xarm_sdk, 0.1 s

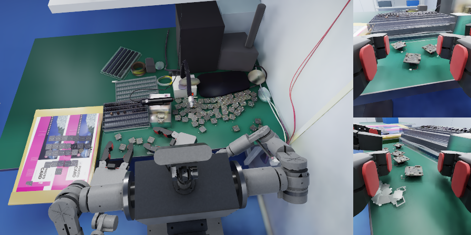R 421 159 41, 49 83 -24, 86 -51 -1, 106. L 385 345 59, 95 -17 -25, -19 -98 -6, 106. Camera -160 24 1284, 50 -3 -87, -10 -99 -2
right.set_servo_cartesian([420.9, 158.7, 41.3, -176.7, -75.8, 56.0])
right.set_gripper_position(850)
left.set_servo_cartesian([384.7, 345.0, 59.0, -165.5, -75.2, -25.2])
left.set_gripper_position(850)

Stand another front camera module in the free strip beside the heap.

right.set_servo_cartesian([420.7, 158.9, 39.3, -177.5, -75.8, 57.0])
left.set_servo_cartesian([384.7, 345.0, 58.8, -165.5, -75.2, -25.3])
